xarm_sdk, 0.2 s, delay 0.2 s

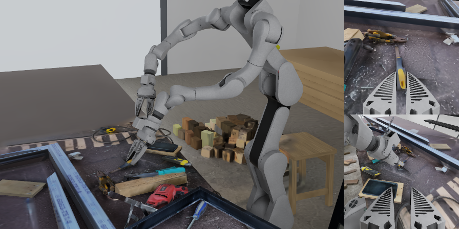R 494 -151 159, 34 59 -73, 87 -49 1, 51. L 618 74 26, 59 16 -79, 29 -96 2, 28. Camera 1011 1755 888, -32 -88 -34, -94 34 0
right.set_servo_cartesian([494.4, -151.2, 159.5, 179.5, -42.9, 60.7])
right.set_gripper_position(360)
left.set_servo_cartesian([617.8, 74.0, 25.8, 178.4, -37.3, 17.9])
left.set_gripper_position(198)

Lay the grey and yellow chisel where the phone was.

right.set_servo_cartesian([494.2, -151.4, 159.2, 179.5, -42.9, 60.7])
right.set_gripper_position(371)
left.set_servo_cartesian([618.3, 74.2, 26.4, 178.4, -37.3, 17.9])
left.set_gripper_position(306)
